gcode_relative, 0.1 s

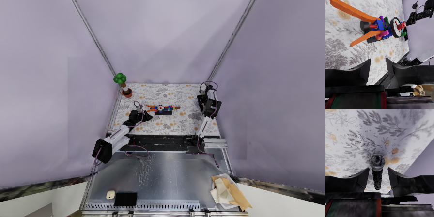R 420 -453 40, 18 3 -98, 16 -99 0, 64. L 226 127 104, 63 -63 -45, -22 -70 67, 50. Camera -175 -4 972, 50 0 -87, 1 -100 0

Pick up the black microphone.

T1 G91 G1 X-0.5 Y0.4 Z-2.1 A0.0 B0.0 C0.0 S63.1
T2 G91 G1 X0.0 Y0.0 Z0.0 A0.0 B0.0 C0.0 S50.3
